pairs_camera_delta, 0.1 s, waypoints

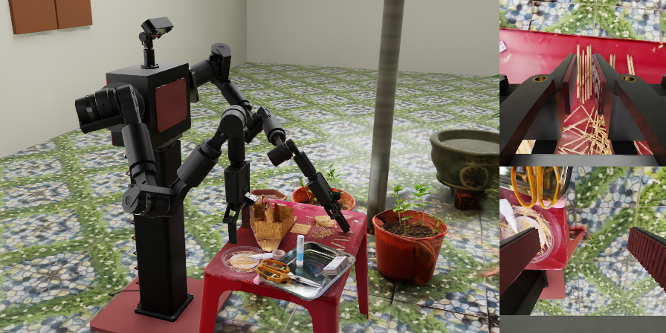R -29 201 1501, 3 93 36, -36 34 -87, 86. L 351 221 1900, 55 82 15, -26 34 -91, 15. Camera 886, 0 -94 -34

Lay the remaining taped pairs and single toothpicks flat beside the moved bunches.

R: position x=+0 y=+0 z=+0 | L: position x=+1 y=-23 z=-8 rotation rx=+0.1 ry=-0.3 rz=+0.4 grip=-4
